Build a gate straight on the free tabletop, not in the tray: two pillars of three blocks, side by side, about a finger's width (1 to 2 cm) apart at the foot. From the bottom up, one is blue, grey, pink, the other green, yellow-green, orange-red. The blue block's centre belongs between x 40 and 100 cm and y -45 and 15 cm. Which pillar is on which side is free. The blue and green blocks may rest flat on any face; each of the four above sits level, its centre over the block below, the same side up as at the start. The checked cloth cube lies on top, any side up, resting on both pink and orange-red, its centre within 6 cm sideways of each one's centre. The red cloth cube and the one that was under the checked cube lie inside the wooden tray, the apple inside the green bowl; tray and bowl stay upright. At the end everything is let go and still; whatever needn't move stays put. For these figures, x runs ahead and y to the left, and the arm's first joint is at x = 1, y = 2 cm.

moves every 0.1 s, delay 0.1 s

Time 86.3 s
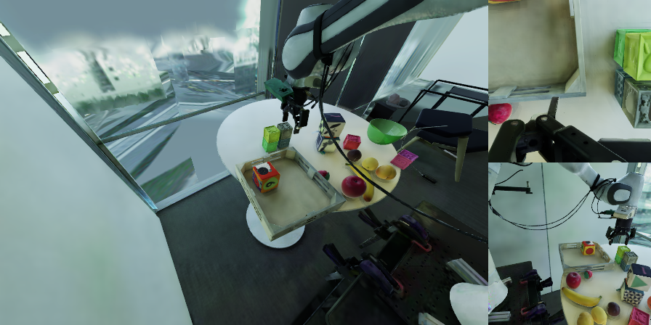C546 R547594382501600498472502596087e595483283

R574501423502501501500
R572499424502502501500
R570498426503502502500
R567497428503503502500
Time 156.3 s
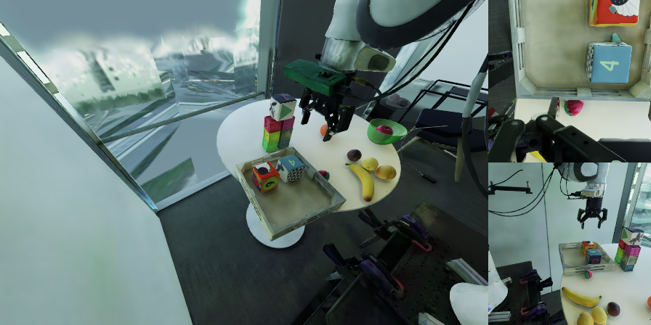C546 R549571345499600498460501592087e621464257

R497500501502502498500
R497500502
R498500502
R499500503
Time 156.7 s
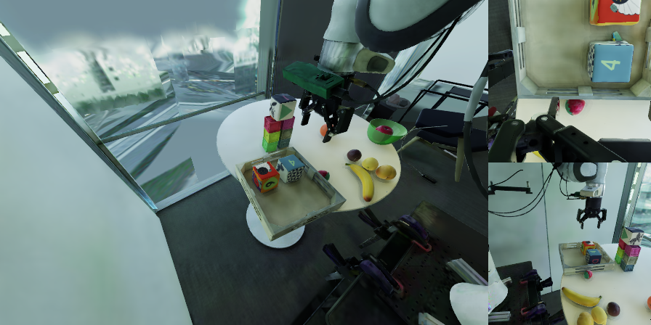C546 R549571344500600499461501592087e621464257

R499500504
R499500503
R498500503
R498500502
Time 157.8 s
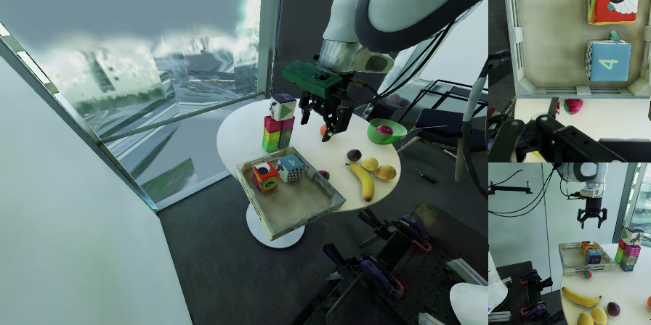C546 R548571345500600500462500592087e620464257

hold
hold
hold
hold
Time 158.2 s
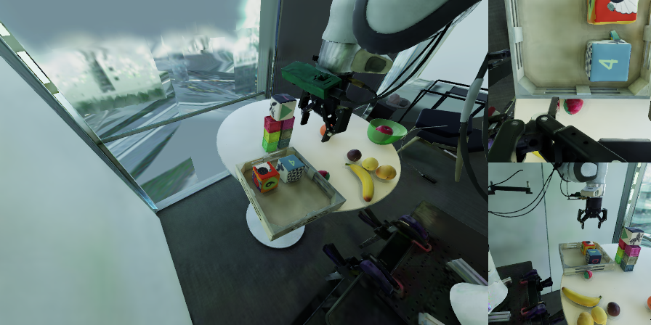C546 R548572345501600500462500592087e620464258

hold
hold
hold
hold
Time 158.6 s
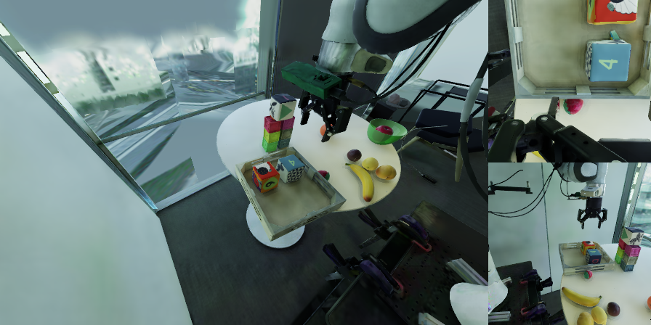C546 R548571345501600500462500592087e620464258

hold
hold
hold
hold
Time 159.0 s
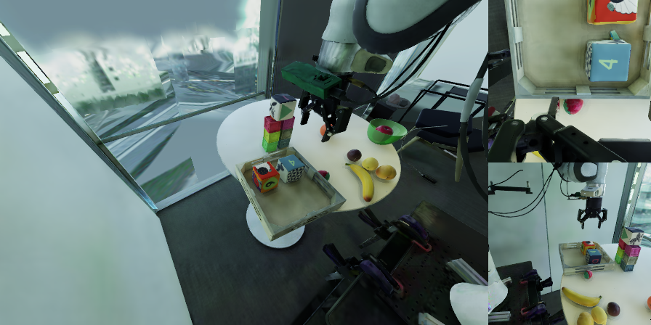C546 R548571345501600500462500592087e620464258

hold
hold
hold
hold
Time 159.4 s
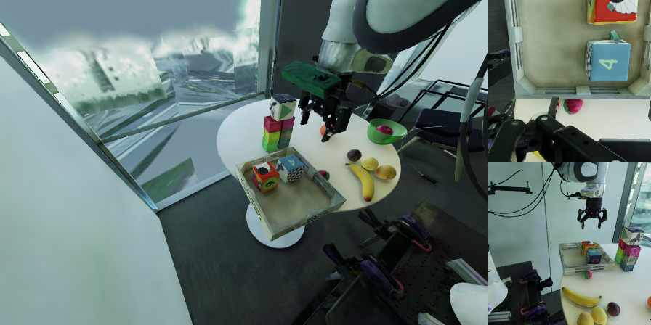C546 R548571345501600500462500592087e620464258

done
